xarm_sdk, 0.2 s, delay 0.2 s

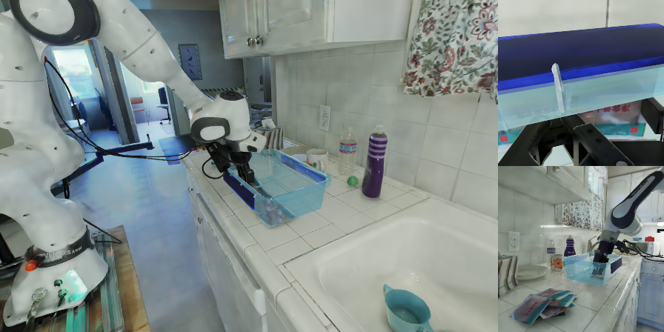R 558 22 40, 20 25 -95, 13 95 28, 64. Camera 156 -695 438, 47 79 -38, 84 -53 -7
arm.set_servo_cartesian([558.3, 22.3, 39.7, 163.6, 9.1, 169.8])
arm.set_gripper_position(620)

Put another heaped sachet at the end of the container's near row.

arm.set_servo_cartesian([564.6, 29.4, 27.7, 164.1, 9.1, 171.2])
arm.set_gripper_position(523)
